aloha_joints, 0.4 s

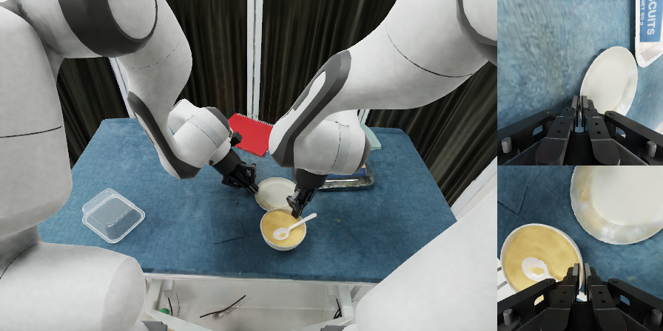R joints 25 -2 -9 -160 20 151 -93, 325 -136 67, -16 14 -98, 70 -68 -21, 5. L joints -3 27 -17 -132 -66 145 7, 437 -17 23, -12 -63 -77, -14 -76 64, 4. Camera -129 4 686, 71 -1 -71, 1 -100 2
[-0.053, 0.472, -0.303, -2.309, -1.152, 2.531, 0.116, 0.04, 0.436, -0.033, -0.149, -2.798, 0.355, 2.627, -1.627, 0.06]

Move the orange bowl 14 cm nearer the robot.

[-0.053, 0.472, -0.303, -2.309, -1.152, 2.531, 0.116, 0.00, 0.436, -0.029, -0.148, -2.795, 0.358, 2.628, -1.629, 0.25]
